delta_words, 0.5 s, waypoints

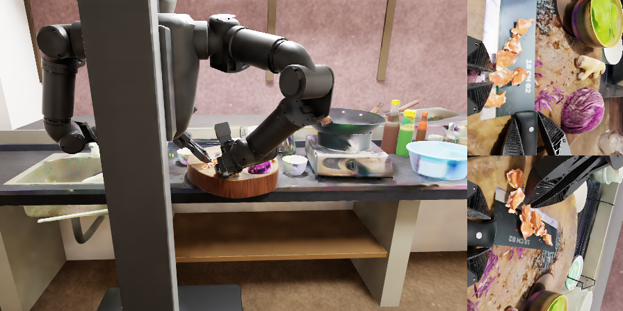R -30 427 1128, -11 46 88, 96 -20 22, 34. L -100 421 1190, 72 69 4, 5 0 -100, 11. Camera 518, 0 32 95, 100 0 0

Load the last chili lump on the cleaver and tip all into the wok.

R close 34 L left 67 up 14 near 41 cw 9 open 7
